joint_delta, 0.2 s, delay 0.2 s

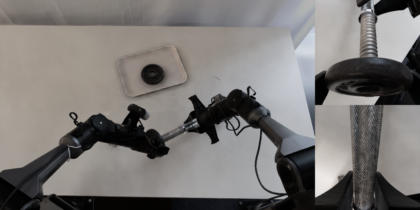R joints 11 100 -57 45 49 47, 279 -80 101, -1 54 -84, -85 -45 -27, 25. L joints -32 82 -41 -62 43 48, 203 38 150, 3 -69 -73, -57 -61 55, 94. Camera -14 21 930, 41 1 -91, 1 -100 -1

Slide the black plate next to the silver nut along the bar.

R502497503495494501475 L447413459721537176481
